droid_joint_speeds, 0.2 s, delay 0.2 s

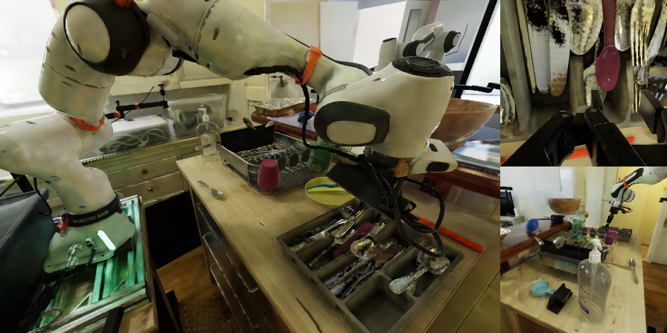R joints -39 42 -1 -80 24 125 -54, 616 -437 92, 26 18 -95, -3 98 17, 36. Camera 181 -646 425, 42 80 -44, 87 -49 -6

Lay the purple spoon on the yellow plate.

[0.10, -0.10, -0.06, -0.17, -0.10, 0.15, 0.05, 0.57]
